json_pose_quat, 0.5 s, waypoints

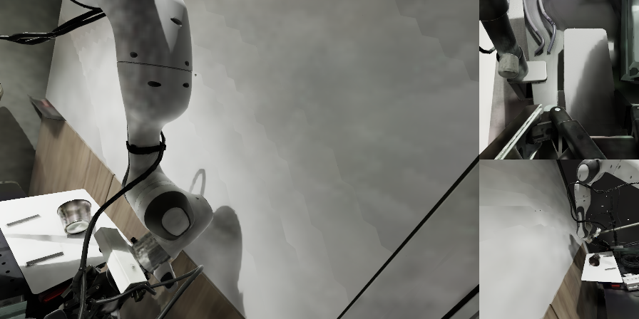R 253 -217 27, -70 9 -70, 13 99 0, 50. Camera 107 -449 522, 89 39 -24, 46 -78 43
{"arm": {"position": [0.253, -0.217, 0.027], "rotation": [0.384, -0.061, -0.921, -0.025], "gripper": 0.050}}

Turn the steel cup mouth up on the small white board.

{"arm": {"position": [0.252, -0.216, 0.030], "gripper": 0.070}}
